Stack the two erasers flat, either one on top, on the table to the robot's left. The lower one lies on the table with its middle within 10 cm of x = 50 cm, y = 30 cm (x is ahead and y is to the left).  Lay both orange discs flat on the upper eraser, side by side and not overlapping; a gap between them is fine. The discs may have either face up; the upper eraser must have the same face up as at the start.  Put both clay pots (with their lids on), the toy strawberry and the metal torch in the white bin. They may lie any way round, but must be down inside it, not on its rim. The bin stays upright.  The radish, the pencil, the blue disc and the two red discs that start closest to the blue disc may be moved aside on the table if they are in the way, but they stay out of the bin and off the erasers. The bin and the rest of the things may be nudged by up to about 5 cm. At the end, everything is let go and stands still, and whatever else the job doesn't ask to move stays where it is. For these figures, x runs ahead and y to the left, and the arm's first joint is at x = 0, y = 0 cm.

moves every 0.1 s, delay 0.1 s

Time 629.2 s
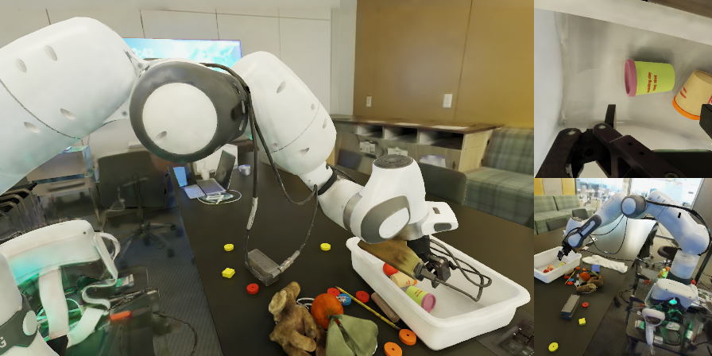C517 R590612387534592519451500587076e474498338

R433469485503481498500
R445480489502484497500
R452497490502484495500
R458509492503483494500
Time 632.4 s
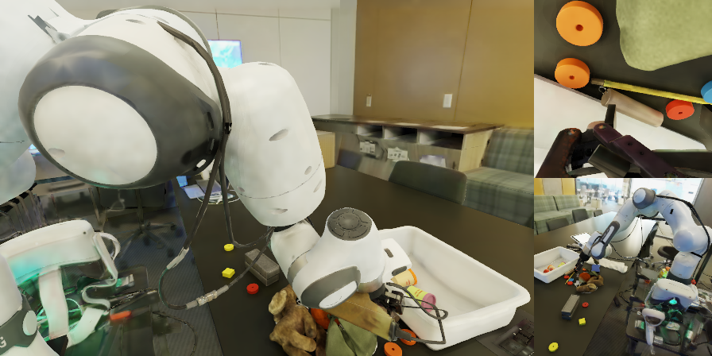C517 R561627381531586539422500562076e475495314

R498498500
R498499499
R498499499
R498499499
R498499499
R498499499
R498499499
R498499499
R498499499
R498499499
R498499499
R498499499
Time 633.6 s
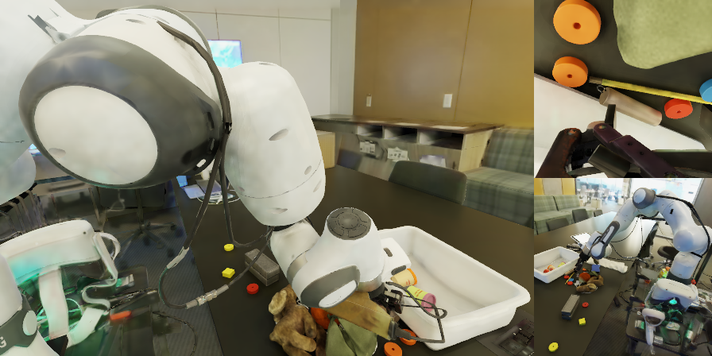C517 R560626382531586540422500562076e475495314

hold
hold
hold
hold
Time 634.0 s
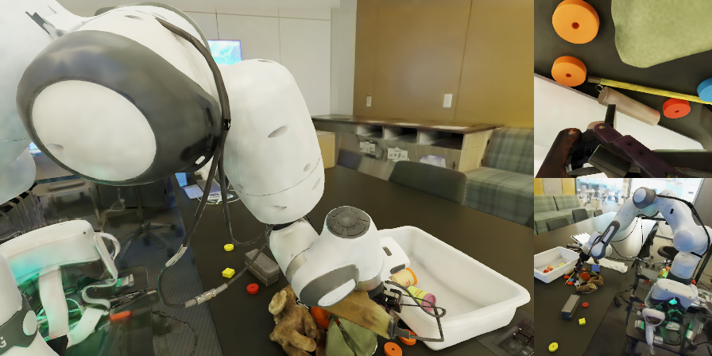C517 R560626382531586540422500562076e475494314

hold
hold
hold
hold
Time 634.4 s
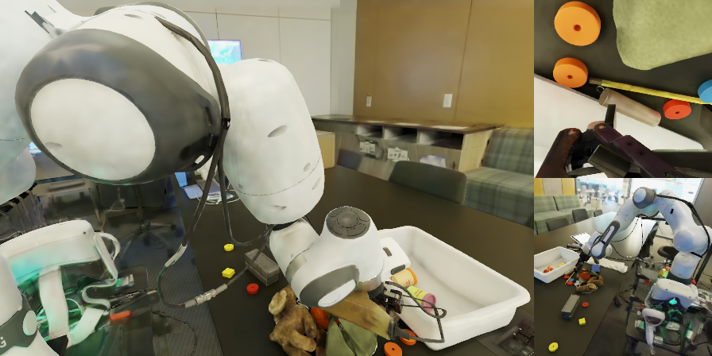C517 R560626382531587539422500562076e475494314

hold
R503500501
R505501502
R510502503
R516503505
R522505507500499500500
R526509509
R527514511
R527518513
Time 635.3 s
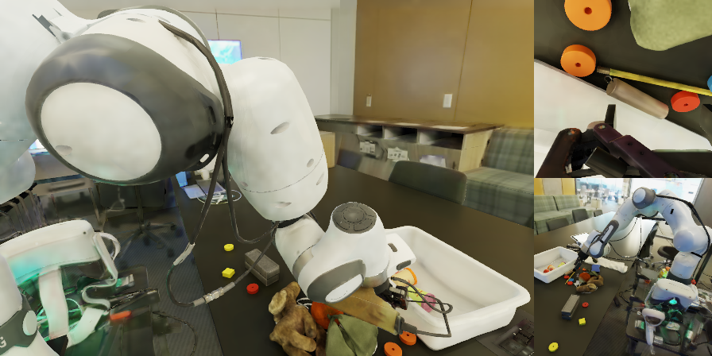C517 R564625382532587539421501562076e475495315

R524523513
R521524513
R518524511
R513525510
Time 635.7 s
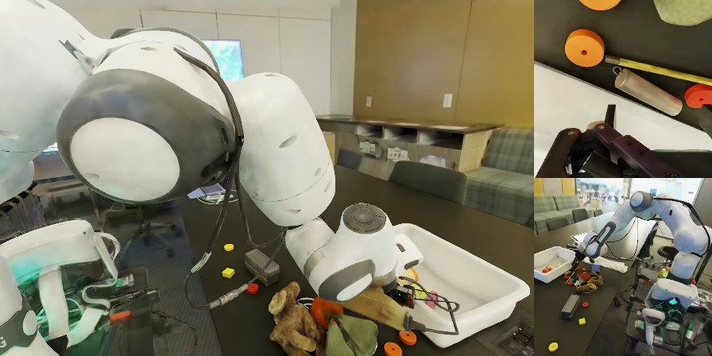C517 R569627385532586539422502562076e477500317

R510525509
R508526508
R506527507500498502500
R507524506
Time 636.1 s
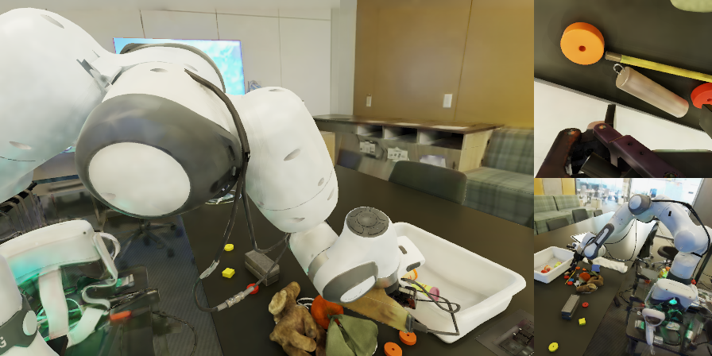C517 R571630387532586539422501562076e477504319

R509520504
R509516502
R508513500
R507511499
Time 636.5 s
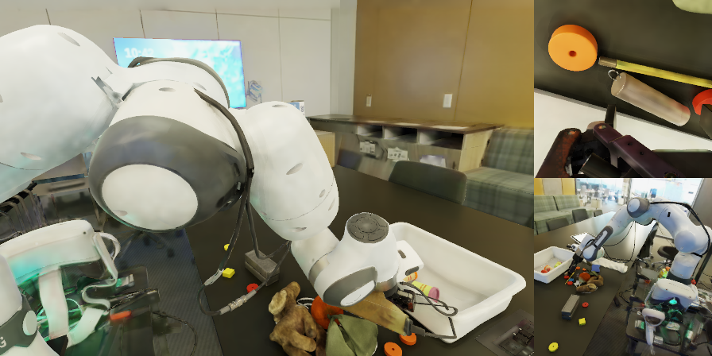C517 R572633389532586539422500562076e478507320

R506511499
R505511499
R504511499
R504509500
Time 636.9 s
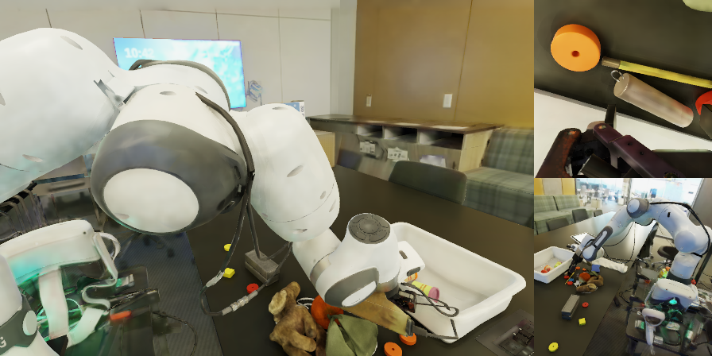C517 R572634388531587539421501562076e478508320

R503506501
R502503502
R501500503
R500498503
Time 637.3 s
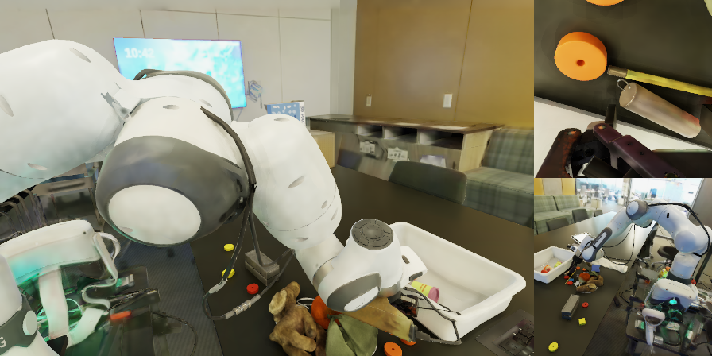C517 R573636388531587539421501561076e478511320

R500497502
R499498500
R499498499
R498499499
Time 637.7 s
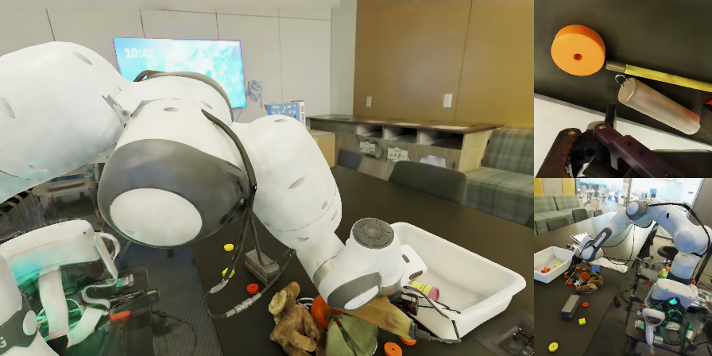C517 R573636389531587539421500561076e478511320

R498499499
R498499499
R498499499
R498499499
R498499499
R498499499
R498499499
R498499499
R498499499
R499499499
R499499499
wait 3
R499498500500500500460
R498499499500500500460
R497499499500500500460
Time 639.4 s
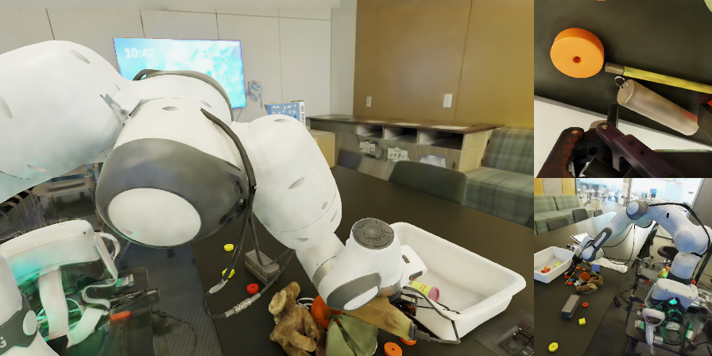C517 R573636389531587539421500561068e478511320

R497500499500500500460
R497500499500500500460
R497500499500500500460
R497501498500500500464
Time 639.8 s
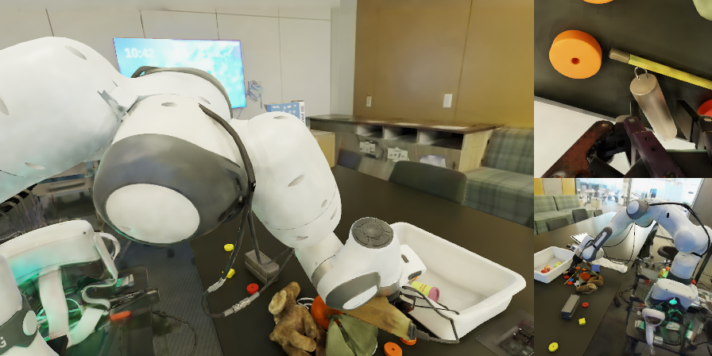C517 R572636388530587539421500561032e478510320

R497501498500500500473
R498502498500501499479
R498502499500501499479
R499502499500501499479
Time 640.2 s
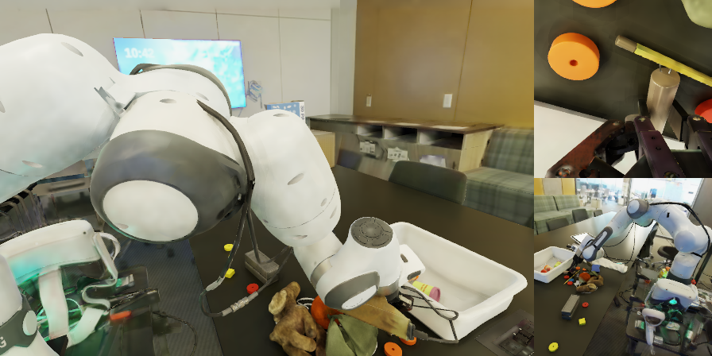C517 R571635388530587539420500561022e478509319

hold
R501502499
R501502499
R501502499
R501502499
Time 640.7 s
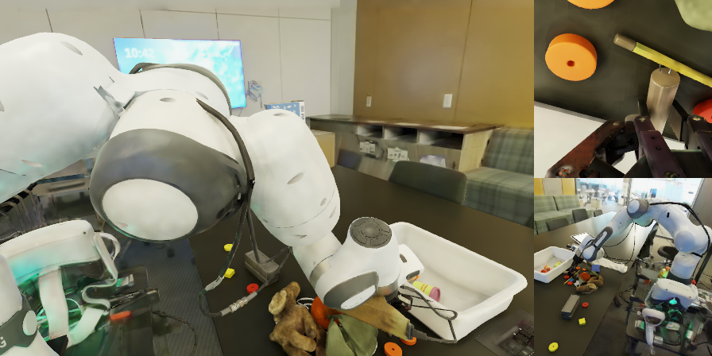C517 R571635388530587540420500560022e478509319

R501502499
R501502499
R501502499
R501502499
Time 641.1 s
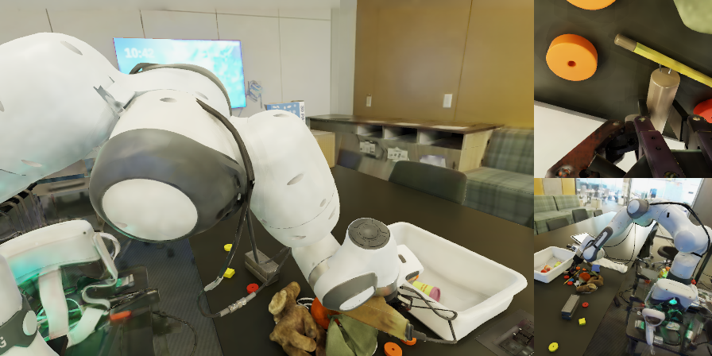C517 R571635388531586540421500561022e478509319

R500502500
hold
hold
hold
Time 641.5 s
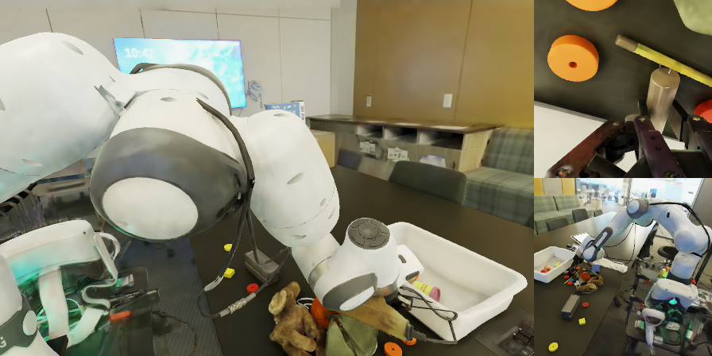C517 R571635388531586540421500561022e478509319

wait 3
R497497497
R493493494
R486478487500501501490
R479464481499503501490
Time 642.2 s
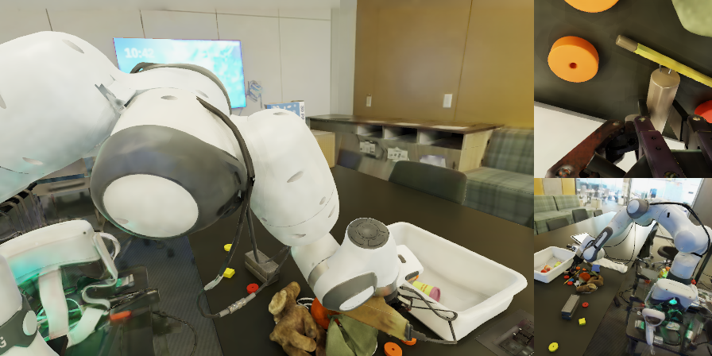C517 R571635387531587539421501562022e478507320

R475443475498506500490
R472426472498508500490
R476437479498506500490
R480437481497507501490
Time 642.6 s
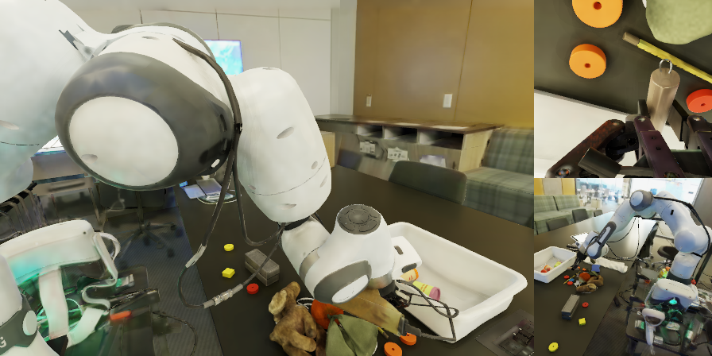C517 R567625381534587536425502566022e475495319

R485440482497509501490
R502448487497510500490
R517456493496510500490
R518469500497507500490
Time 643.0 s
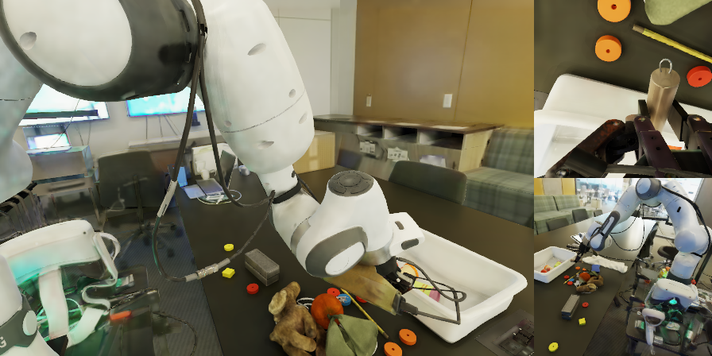C517 R567610375537588530433504574022e470481320

R527481506497506500490
R536490509498506501490
R545495510498507501490
R540498511499505500490
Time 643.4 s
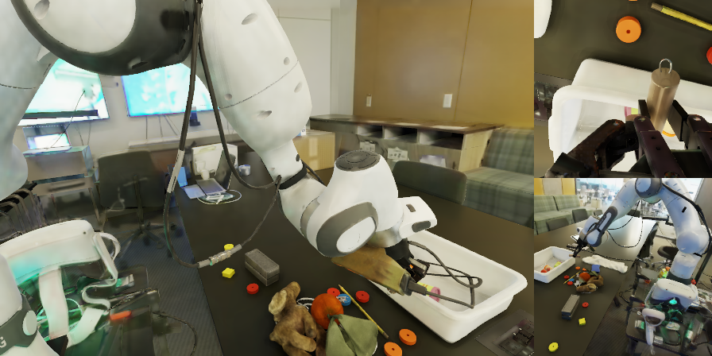C517 R573604374540588524438506579021e468477326

R543501512499505500490
R546505512499505500490
R552506512499506500490
R543506512499504500490
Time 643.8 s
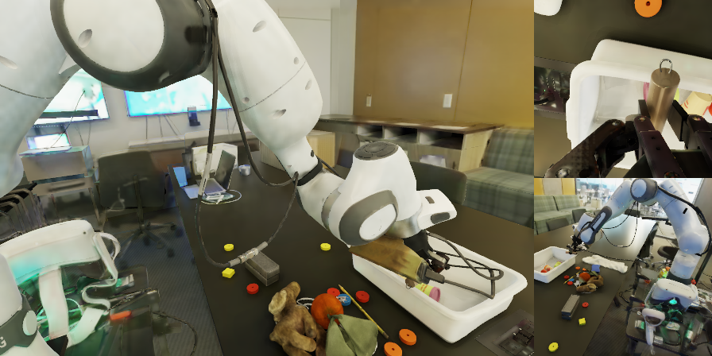C517 R585602375542589519445509583021e470482332

R542514514499506499490
R543522514499507499490
R538523513499507499490
R532534514499506499490
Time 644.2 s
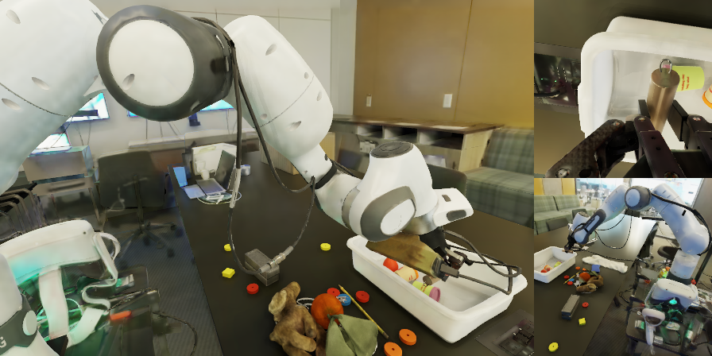C517 R596603377545588514452511587021e473491337

R525542513499507499490
R521547512499507499490
R516537510500504499490
R514533509500503499490
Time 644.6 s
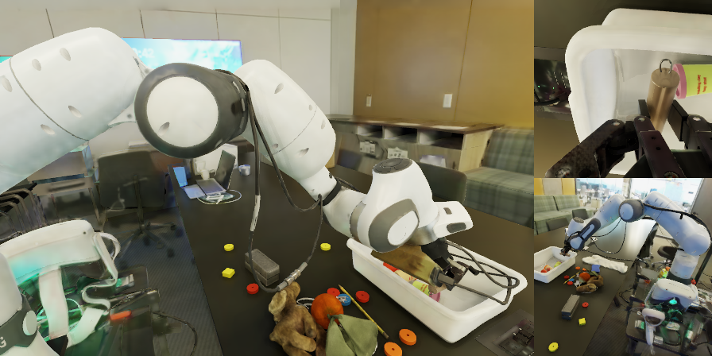C517 R602613379547588509458513590021e475504343

R513528506
R513526504500502500490
R510525503500502500490
R509523503
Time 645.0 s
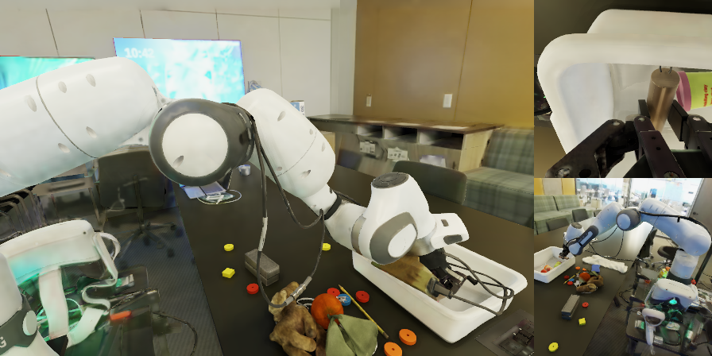C517 R604620381548587508460514591021e475513345

R507521503500502501490
R507519503
R507517502
R507516501
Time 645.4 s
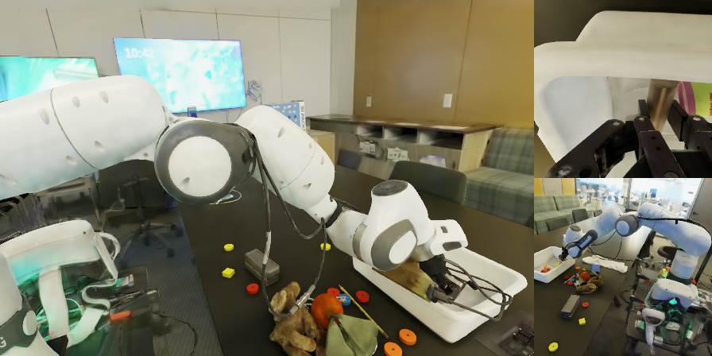C517 R606624382549587507462514591021e475520346

R506517500
R505515499
R504512499
R503510498
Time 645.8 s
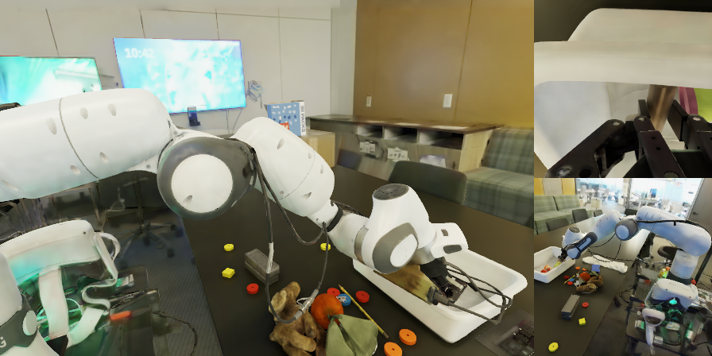C517 R607627383549587507462514591021e475524346

R502508498
R501508497
R500508497
R500507497
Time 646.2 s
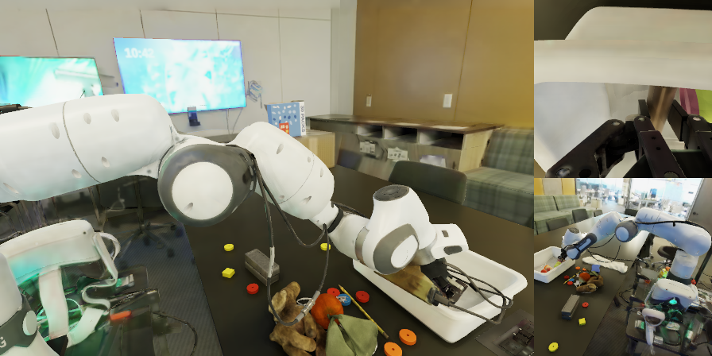C517 R607627383549587506462514591021e475527346

R501505497
R501502498
hold
hold
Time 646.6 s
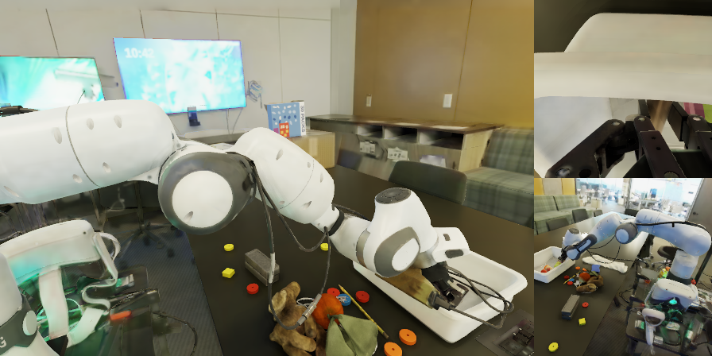C517 R608629382548587506463514592021e475529345

R499499502
R498499502
R498500501
hold
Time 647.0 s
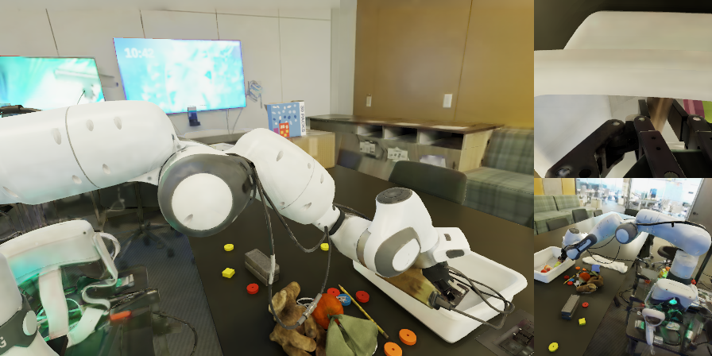C517 R608629382548587507463513592022e475529345

hold
hold
hold
R499500499500500500515
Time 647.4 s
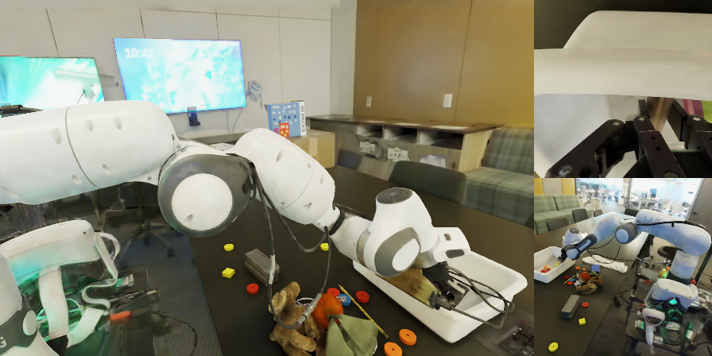C517 R608629382548587507462514592022e475529345

R499500499500500500515
R499500500500500500515
R499500500500500500508
hold
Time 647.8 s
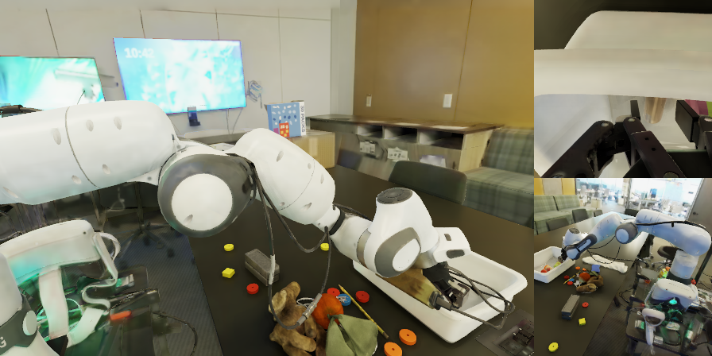C517 R608629382548587507462514592037e475529345

hold
hold
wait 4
R497493500
R493488499
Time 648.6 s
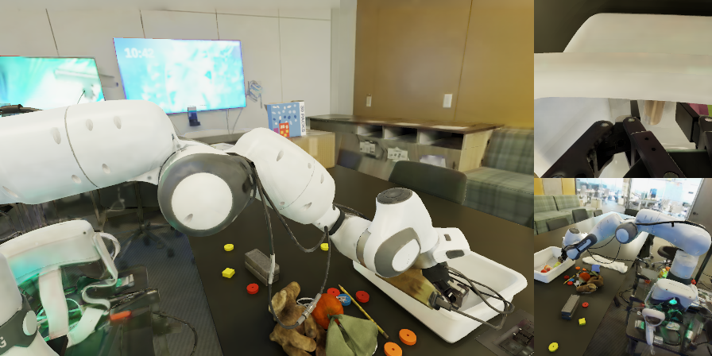C517 R607629382548588507462513592037e475528345

R486482495499500505500
R479477492499500510500
R474477489498500516500
R471481484498500521500
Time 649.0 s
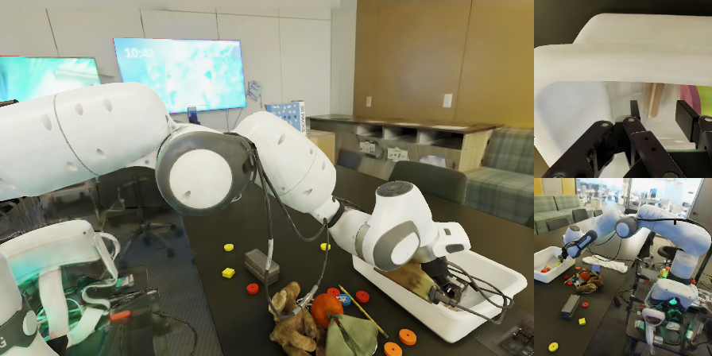C517 R606626382546588507462513592037e475522345

R471486483498500520500
R473491484499500517500
R480497488499500511500
R482501490499501507500
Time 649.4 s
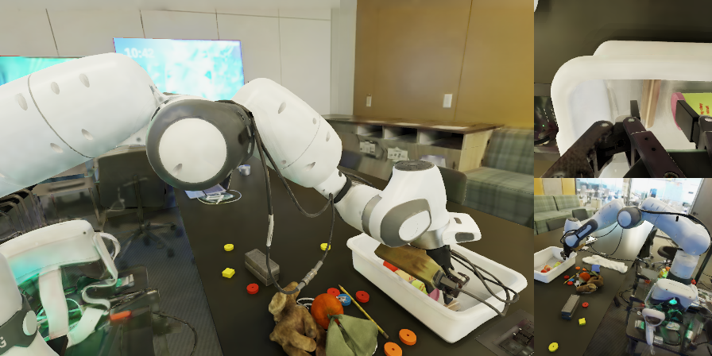C517 R599620378530595506459507591037e476511343

R483503491500501504500
R485503491500501503500
R488500491
R491499491
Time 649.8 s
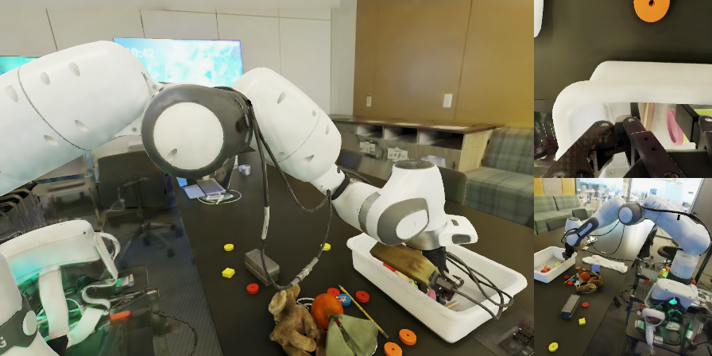C517 R593620377525597505458506591037e475507342

R492498491
R494498491
R495499491
R495499491
